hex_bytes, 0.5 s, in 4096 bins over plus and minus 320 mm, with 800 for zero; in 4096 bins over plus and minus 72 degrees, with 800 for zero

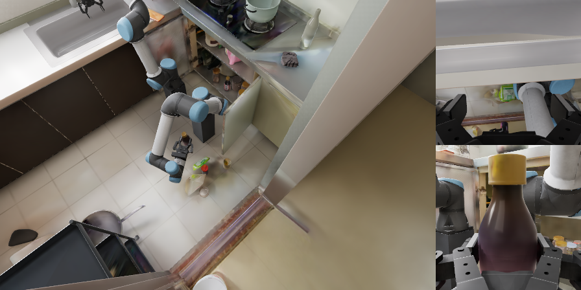R -214 1421 759, 19 -8 98, 98 -1 -19, 53. L -780 990 1447, 34 89 -31, 77 -8 63, 85. Camera 1486, 0 89 45, 100 0 0

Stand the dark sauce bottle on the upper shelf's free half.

87882A83F8367FC804D95800800800800800800001
